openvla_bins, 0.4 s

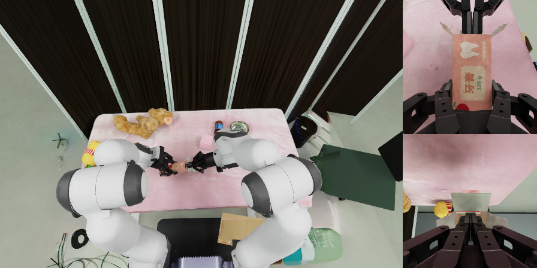R -62 167 1137, -89 28 36, 3 83 -56, 1. L -144 186 1161, 72 38 58, 3 82 -57, 44. Camera 1197, 2 -57 -82

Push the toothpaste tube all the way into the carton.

128 128 128 128 128 128 1 127 128 129 128 128 128 10
